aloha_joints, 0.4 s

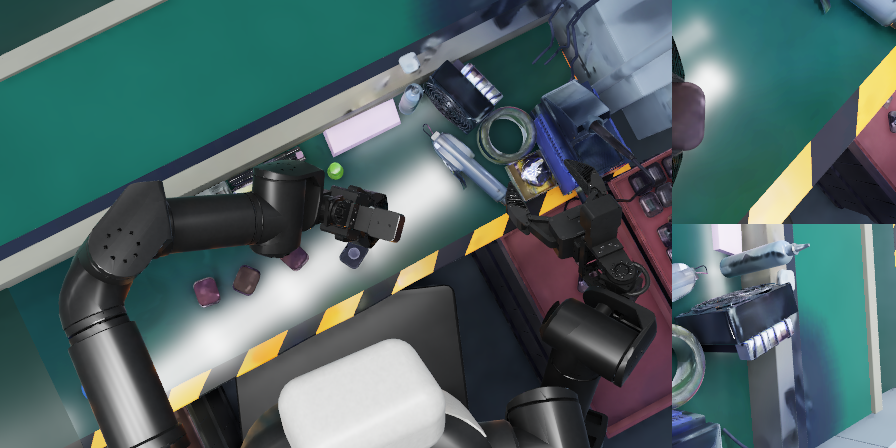R joints 19 -7 -27 -153 19 70 60, 377 -337 208, 78 22 -58, 27 -96 0, 92. L joints -92 19 -123 -103 54 26 -19, 326 -85 47, -12 -47 -87, -93 37 -7, 43. Camera 263 4 1422, 5 -1 -100, -11 -99 0
[-1.599, 0.332, -2.151, -1.789, 0.943, 0.446, -0.329, 0.46, 0.324, -0.115, -0.480, -2.666, 0.331, 1.217, 1.052, 1.00]

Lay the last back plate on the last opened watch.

[-1.732, 0.377, -2.328, -1.864, 0.748, 0.266, -0.539, 0.28, 0.324, -0.115, -0.480, -2.666, 0.331, 1.217, 1.052, 1.00]
